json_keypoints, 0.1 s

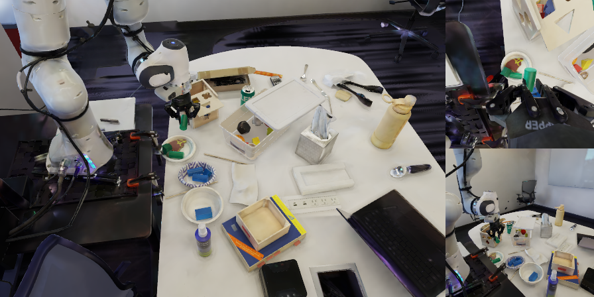R 331 134 178, 1 0 -100, 99 -15 1, 30. Camera 353 -753 1087, 9 62 -78, 99 -14 0
{"arm": {"points": [329.9, 134.4, 298.4, 305.7, 137.9, 178.2, 355.4, 130.6, 178.5]}}

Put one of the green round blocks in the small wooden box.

{"arm": {"points": [385.8, 112.0, 292.3, 372.2, 109.9, 172.6, 392.2, 108.9, 172.1]}}
